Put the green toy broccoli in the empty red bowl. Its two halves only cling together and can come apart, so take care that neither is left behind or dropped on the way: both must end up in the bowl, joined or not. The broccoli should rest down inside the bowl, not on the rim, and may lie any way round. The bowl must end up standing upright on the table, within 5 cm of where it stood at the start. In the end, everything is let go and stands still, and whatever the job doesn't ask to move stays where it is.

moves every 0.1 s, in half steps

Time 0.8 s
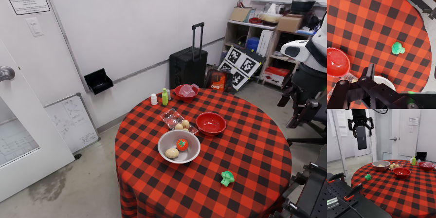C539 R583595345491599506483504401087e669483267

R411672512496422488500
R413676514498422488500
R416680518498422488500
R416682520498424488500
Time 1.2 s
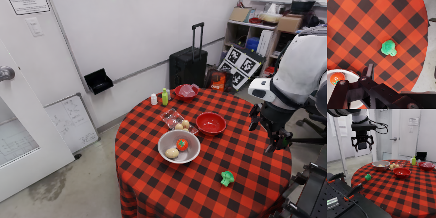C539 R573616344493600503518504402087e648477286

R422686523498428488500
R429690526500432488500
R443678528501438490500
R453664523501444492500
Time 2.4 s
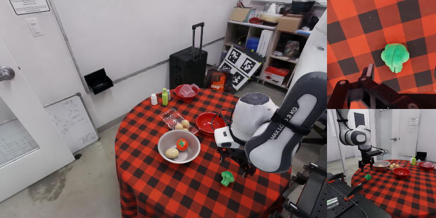C539 R560659345501600499566499425087e598496312

R491496507
R495498505
hold
hold
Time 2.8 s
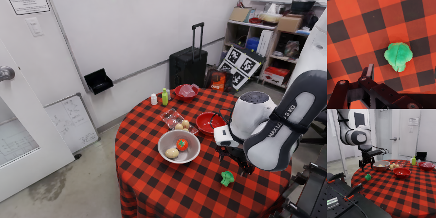C539 R559659346500600499566500425087e598496312

hold
hold
R500524500500500500492
R500548500500500500492
R500572500500500498491
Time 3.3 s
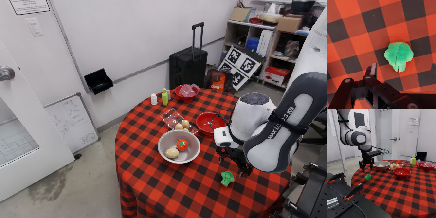C539 R559661346499600500566500425079e597497314

R502590502
R499588504
R497582505
R495564505
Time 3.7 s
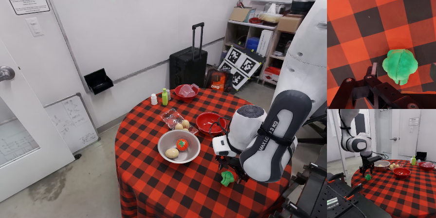C539 R560672345500600499566499425077e591505319

R495548505
R495530505500500500460
R497518505500500500460
R497510505500500500460
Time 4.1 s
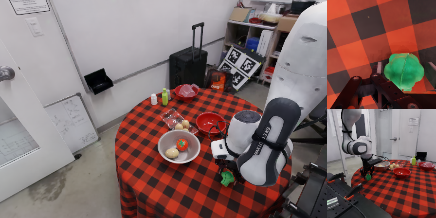C539 R560676346501600499566499425060e588510321

R498506502500500500460
R498504502500500500460
R500504500500500500460
R500504500500500500460
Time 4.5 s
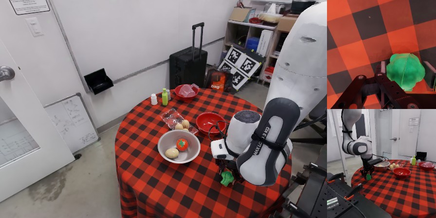C539 R559676346500600499566499425055e589509321

R500504500
R500504500
R500504500
R500504500
R500504500
R500504500
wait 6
R500486500
R500468500
R500430502
R500392502
R505356523
R514330540
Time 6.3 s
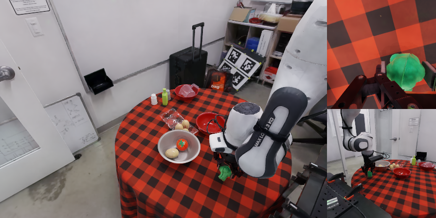C539 R557670349499600500566501425055e592505319

R519350580
R523380608
R522424630
R519460649
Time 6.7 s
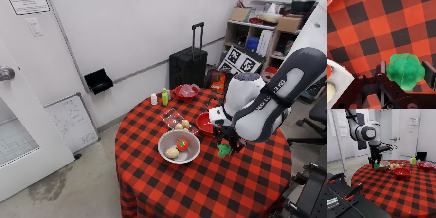C539 R557651367498600501565502424055e603495317

R512484658497498494490
R506498661497496494490
R500510662497496494490
R496514662497496494490
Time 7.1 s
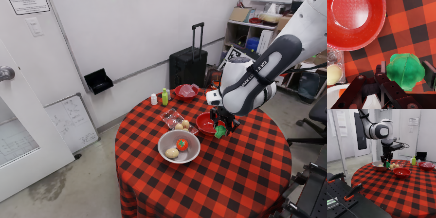C539 R559650388498600501565502424055e605499325

R494520658497498494490
R492522657495498495490
R490526635495496495490
R490528616495496495490
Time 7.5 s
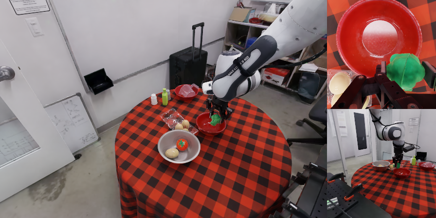C539 R559653413498600501565502424055e603510337

R489528582495496497490
R487526554497498496490
R488514528
R489502510495498497490
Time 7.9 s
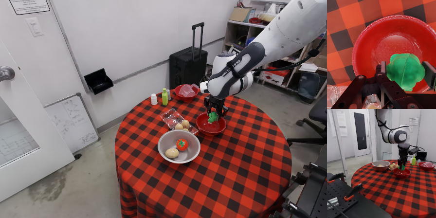C539 R559658422499600501565502424055e602518342

R490492501495496497490
R494484497495498497490
R495482497495498497490
R499482494495498497490
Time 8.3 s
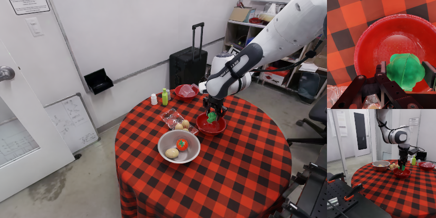C539 R558659423499600501565501424055e602519343

R499484496
R499488496
R501490494
R501492494
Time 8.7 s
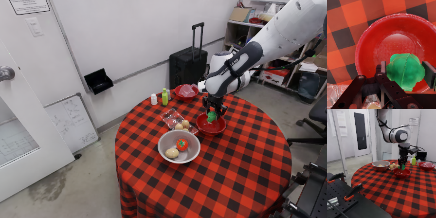C539 R557658423500600499566500425055e602519343

R501494494
R503496495
R503498495
R503498495
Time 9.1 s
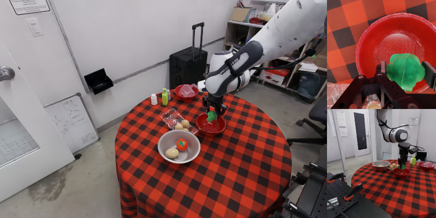C539 R557657423500600499566500425055e602519343

R503500495
R503500495
R503500495
hold
hold
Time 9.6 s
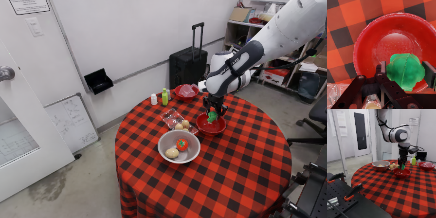C539 R558657422500600499566499425055e602519343

hold
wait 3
R497518505
R497534508
R497558508
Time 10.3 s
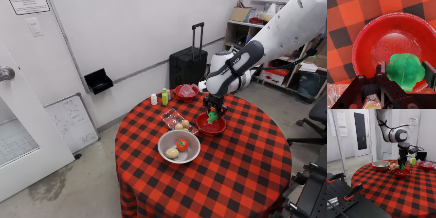C539 R558658421500600499566499425055e602519343

R495578511
R494588513
R490588518
R487578524
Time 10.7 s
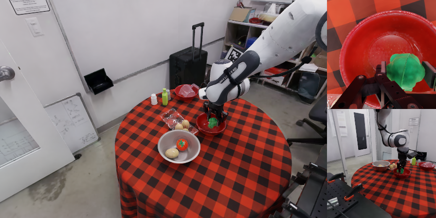C539 R559666420501600498566498425055e601523345

R485566526
R485552526
R487544526
R487532526
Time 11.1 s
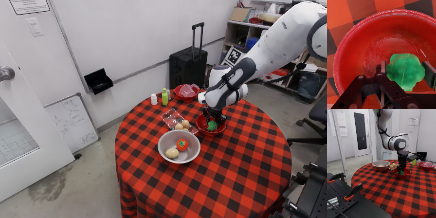C539 R559673420501600498566498425055e600528347

R487526524
R487522524
R489520522
R489520520
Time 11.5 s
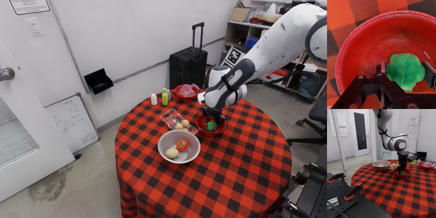C539 R558674421501600498566498425055e599529347

R492518517
R494516513
R497508506
R498504502
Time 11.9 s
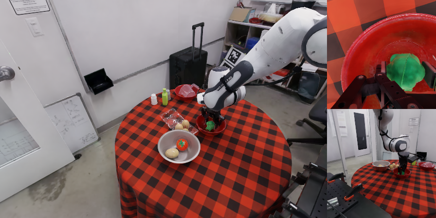C539 R557675423500600499566500425055e599531348

R500504500
R500504498
R500504498500500500518
R500504498500500500518
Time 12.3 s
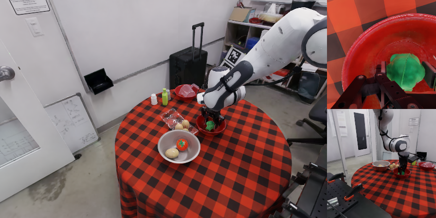C539 R557675423500600499566500425058e599532348

R500504498500500500518
R500502498500500500513
hold
R500492502
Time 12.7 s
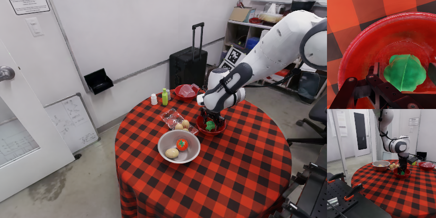C539 R557677423500600499566500425073e599533348

R500490502
R502492500
R502492498
R504494497
R503494495
R503494495
R503476495
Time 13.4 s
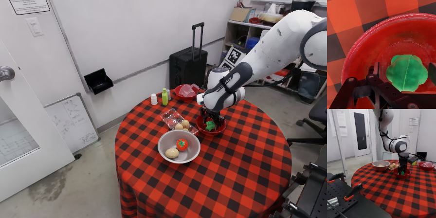C539 R557676424500600500566500425073e599532348

R503458495
R503422494
R507394489
R512374482495500497508
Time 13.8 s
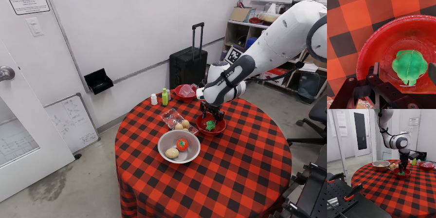C539 R555667426499600501566502425074e601527347

R515366478495500497508
R517388475495500497513
R518414473495500497506
R518454473495500497505
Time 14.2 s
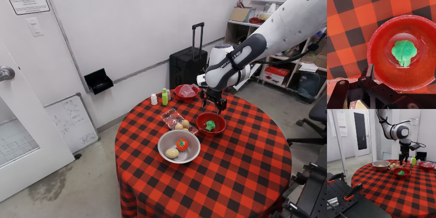C539 R555650426498600501566502425087e604516342

R519482475495500495500
R517500477495500495500
R514504482495500497500
R512504484
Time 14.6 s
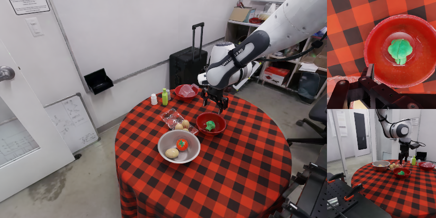C539 R556649424499600501566501425087e604514341

R510500486
R509500489
R507496493
R503496495
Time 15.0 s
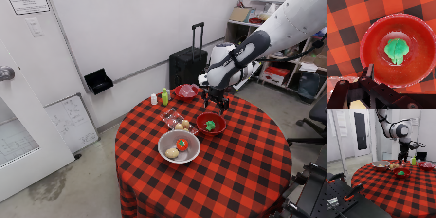C539 R557649423500600499566500425087e604514341

R502496500
hold
hold
hold
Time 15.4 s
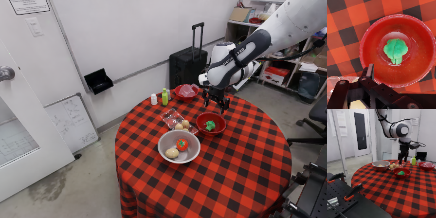C539 R557649423500600499566500425087e605514341

hold
hold
hold
hold
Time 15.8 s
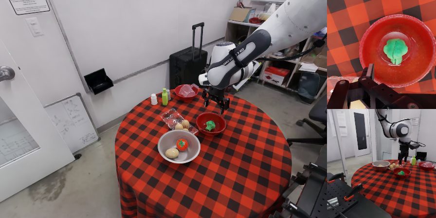C539 R557649423500600499566500425087e605514341

hold
hold
hold
hold
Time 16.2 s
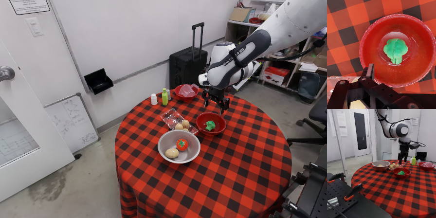C539 R557649423500600499566500425087e605514341

hold
hold
hold
hold
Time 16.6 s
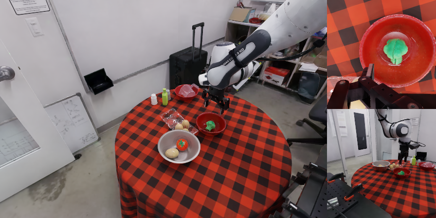C539 R557649423500600499566500425087e605514341

done
